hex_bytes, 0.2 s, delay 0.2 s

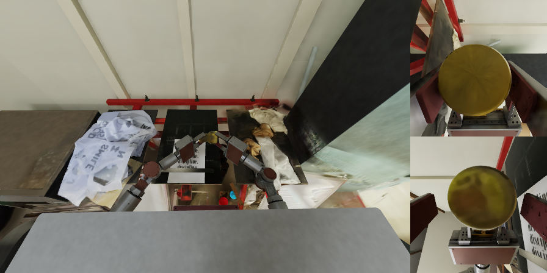R 63 617 422, -75 1 66, 0 100 -1, 84. L -17 628 438, 76 0 65, 0 -100 0, 48. Base. Head 0 54. Camera 795, 0 81 58, 100 1 0

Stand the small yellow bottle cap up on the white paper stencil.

80080767E7FE7FC8090008F07ED74F9D17D199BEF2800800800800800
